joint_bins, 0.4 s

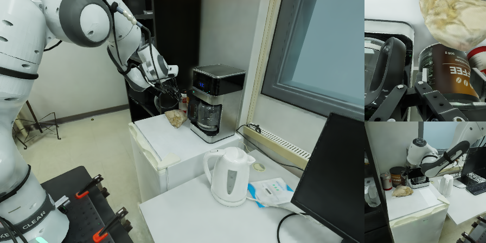R joints 4 33 16 -101 -51 155 66, 733 226 181, 53 -4 -84, 10 99 2, 58. Camera 110 -490 576, 59 64 -50, 74 -68 0

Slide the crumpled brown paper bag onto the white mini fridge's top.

130 146 135 150 138 114 114 229
